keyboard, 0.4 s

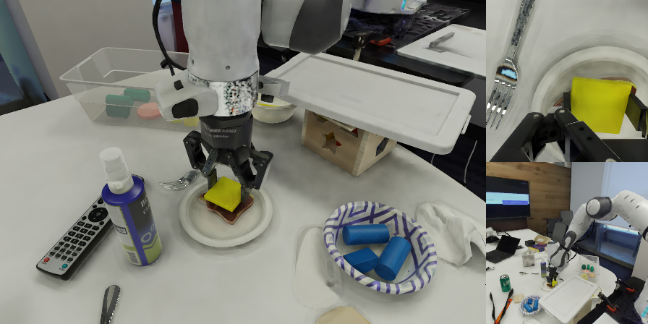R -25 374 370, -1 100 0, 90 1 -43, 57. Camera 405, 0 65 76, 100 0 0

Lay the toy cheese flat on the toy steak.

> r1 z14
